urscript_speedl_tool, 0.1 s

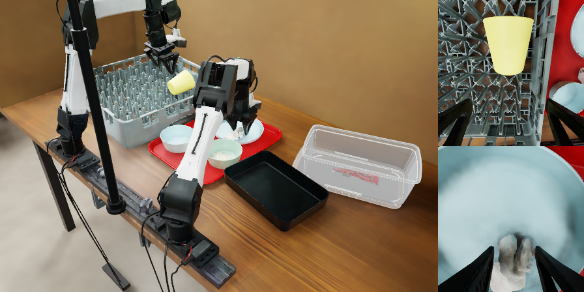R 76 683 1063, 3 100 7, 81 1 -58, 50. L -195 504 1202, 12 99 10, 65 0 -76, 85. Camera 711, 0 58 82, 100 0 0

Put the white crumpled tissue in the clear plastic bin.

speedl(in_tool([0.004, -0.003, -0.010, 0.00, 0.00, 0.00]), a=5) # right
rq_move(143) # right
speedl(in_tool([0.000, 0.000, 0.000, 0.00, 0.00, 0.00]), a=5) # left
rq_move(23) # left
